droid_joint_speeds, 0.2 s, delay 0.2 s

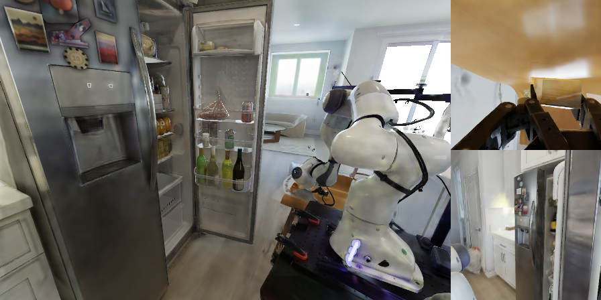R joints -72 55 8 -111 -120 127 159, 160 -590 641, -38 -72 -59, 89 -45 -3, 36. Camera 80 633 1254, 55 -78 -30, -81 -58 2

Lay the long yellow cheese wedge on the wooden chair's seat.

[-0.22, 0.10, 0.22, 0.03, -0.12, -0.16, -0.06, 1.00]
